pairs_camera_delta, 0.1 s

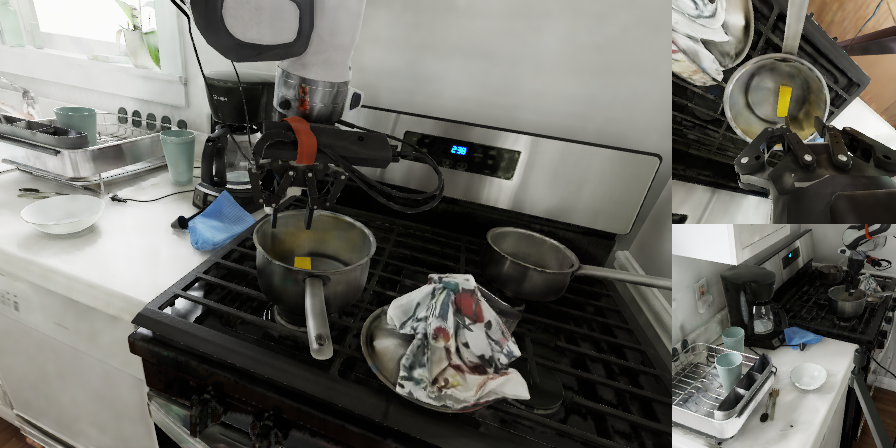R -69 -5 535, -19 81 56, -96 -3 -29, 48. Camera 408, 11 -88 -46

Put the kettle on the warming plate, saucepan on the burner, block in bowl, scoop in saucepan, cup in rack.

position x=+24 y=+11 z=+11 rotation rx=-6.1 ry=+2.4 rz=+2.9 grip=-1
